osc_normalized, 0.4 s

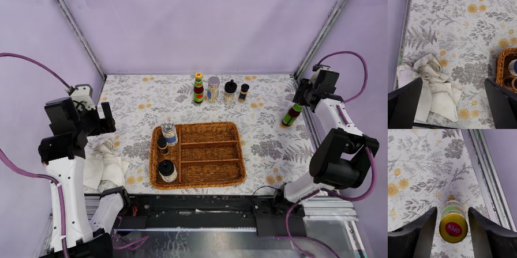R 428 -449 174, 74 -25 -62, -31 -95 0, 42. L 246 357 277, 81 10 -58, 12 -99 -1, 85. Camera -121 12 855, 50 2 -86, 1 -100 -2

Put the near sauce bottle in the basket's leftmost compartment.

[-0.001, -0.004, 0.015, -0.004, -0.011, -0.004, 0.59, 0.000, 0.000, 0.000, 0.000, 0.000, 0.000, -1.00]
